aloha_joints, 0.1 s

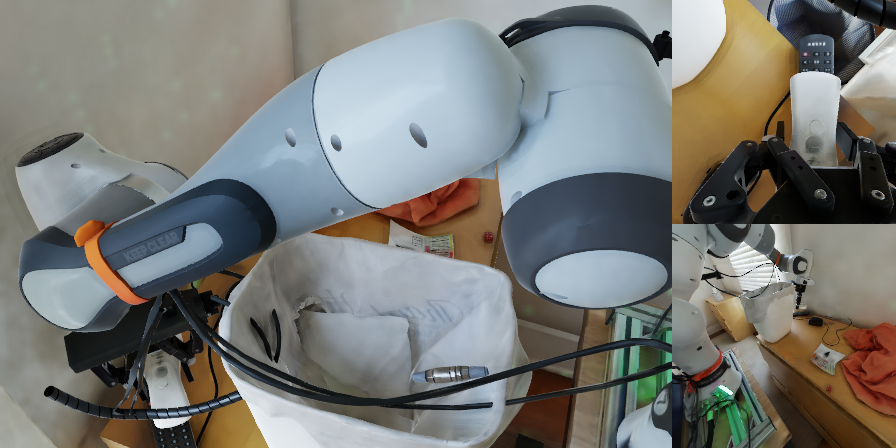R joints 27 44 -17 -82 23 112 45, 639 209 87, -23 12 -97, 67 74 -7, 58. Camera 289 441 744, 29 -64 -71, -91 -41 0
[0.478, 0.765, -0.293, -1.435, 0.397, 1.952, 0.789, 0.66]

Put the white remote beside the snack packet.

[0.484, 0.770, -0.297, -1.432, 0.397, 1.954, 0.797, 0.21]
